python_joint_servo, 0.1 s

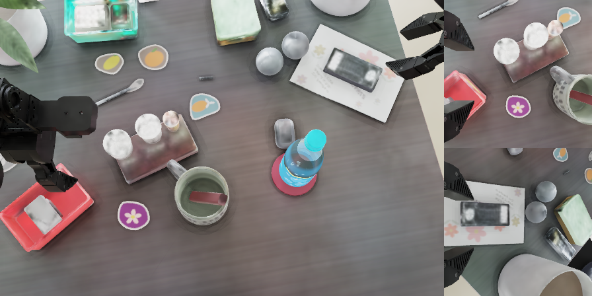R joints -38 -47 28 -80 -1 41 70, 574 -327 119, 26 43 -87, 85 -52 0, 69. L joints -63 68 -70 -115 -2 39 -79, 412 279 147, 0 -12 -99, -99 11 -1, 72. Camera 182 41 967, 27 -2 -96, -9 -100 0
right.servo_j([-0.658, -0.822, 0.488, -1.395, -0.022, 0.711, 1.229])
right.gripper.move(0.069)
left.servo_j([-1.097, 1.194, -1.221, -2.002, -0.034, 0.679, -1.387])
left.gripper.move(0.072)

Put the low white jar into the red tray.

right.gripper.move(0.068)
left.servo_j([-1.105, 1.121, -1.195, -1.997, -0.007, 0.872, -1.377])
left.gripper.move(0.074)
